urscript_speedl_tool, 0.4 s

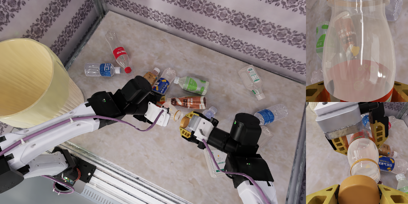R 109 573 113, -75 43 51, 44 -24 86, 39. L 24 618 179, 66 74 17, -30 46 -84, 55. Camera 773, 0 95 31, 100 0 0

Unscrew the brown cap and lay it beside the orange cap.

speedl(in_tool([-0.022, -0.006, -0.030, -0.08, -0.11, 0.17]), a=5) # right
rq_move(255) # right
speedl(in_tool([-0.012, -0.014, -0.062, 0.05, -0.07, -0.01]), a=5) # left
rq_move(216) # left
